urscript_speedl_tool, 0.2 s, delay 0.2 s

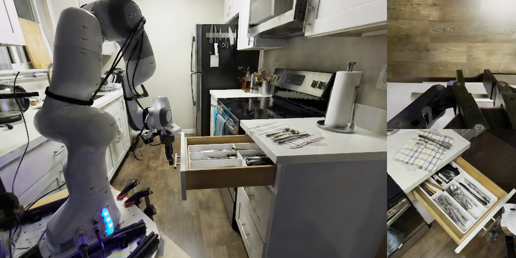R -126 505 882, 10 100 0, -7 1 100, 30. Camera 361, -1 34 94, 100 1 0

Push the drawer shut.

speedl(in_tool([-0.002, 0.002, 0.000, 0.00, 0.00, 0.00]), a=5)
rq_move(169)
